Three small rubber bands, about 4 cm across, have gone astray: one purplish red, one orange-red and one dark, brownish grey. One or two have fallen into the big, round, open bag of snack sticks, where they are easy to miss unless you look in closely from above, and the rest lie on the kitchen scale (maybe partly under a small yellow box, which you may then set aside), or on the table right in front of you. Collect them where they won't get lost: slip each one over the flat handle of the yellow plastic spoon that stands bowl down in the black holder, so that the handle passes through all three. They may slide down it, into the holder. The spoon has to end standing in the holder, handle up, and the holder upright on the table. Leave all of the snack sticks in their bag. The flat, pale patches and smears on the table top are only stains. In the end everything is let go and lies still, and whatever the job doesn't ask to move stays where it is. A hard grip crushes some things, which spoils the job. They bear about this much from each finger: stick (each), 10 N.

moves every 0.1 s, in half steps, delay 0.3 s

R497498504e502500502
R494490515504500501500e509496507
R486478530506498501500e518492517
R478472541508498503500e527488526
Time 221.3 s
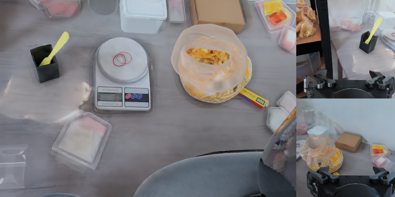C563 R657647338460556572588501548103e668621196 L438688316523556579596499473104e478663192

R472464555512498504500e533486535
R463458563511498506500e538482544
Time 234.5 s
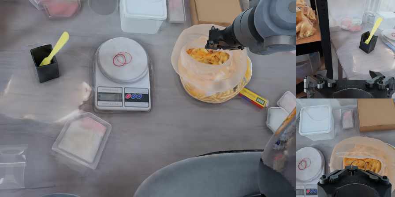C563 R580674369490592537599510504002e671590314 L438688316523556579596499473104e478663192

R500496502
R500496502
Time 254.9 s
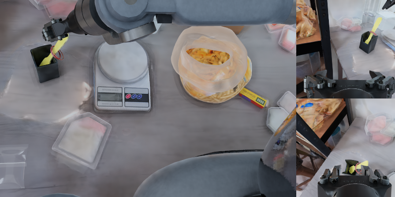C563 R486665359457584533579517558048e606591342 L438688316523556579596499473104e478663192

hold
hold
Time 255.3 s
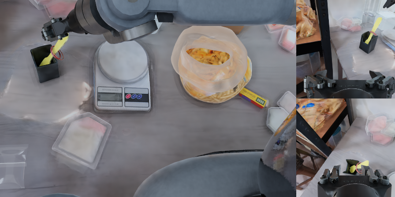C563 R486663358457584532579518559050e606592342 L438688316523556579596499473104e478663192

hold
hold
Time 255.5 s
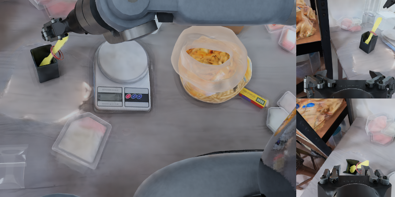C563 R486663358457584532579518559050e606592342 L438688316523556579596499473104e478663192

hold
hold
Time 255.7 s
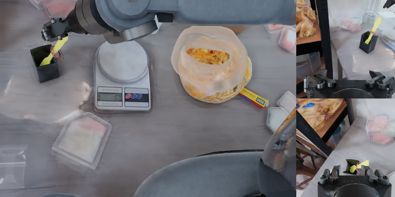C563 R486663358457584532579518559050e606592342 L438688316523556579596499473104e478663192

hold
hold
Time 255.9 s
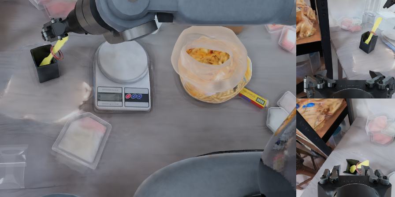C563 R486663358457584532579518559050e606592342 L438688316523556579596499473104e478663192

hold
hold
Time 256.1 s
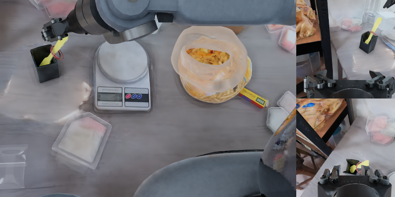C563 R486663358457584532579518559050e606592342 L438688316523556579596499473104e478663192

done
